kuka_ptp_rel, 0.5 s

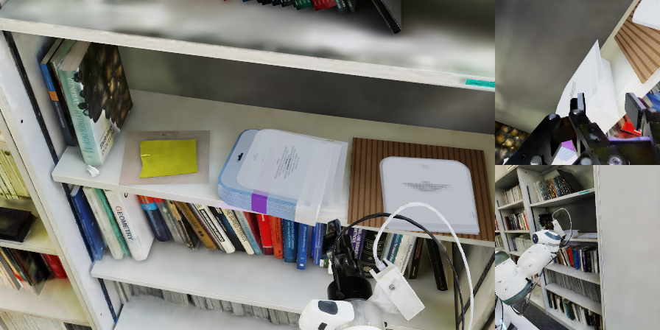R joints 73 -81 -75 -131 -142 159 -51, 623 -107 504, 99 10 -5, 1 -51 -86, 43. Camera -5 -4 1354, 68 7 -73, 9 -100 -1

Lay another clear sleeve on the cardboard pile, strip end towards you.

PTP_REL {A1 4.91, A2 1.30, A3 -6.03, A4 9.35, A5 12.42, A6 13.65, A7 4.00}
GRIP(43.3)
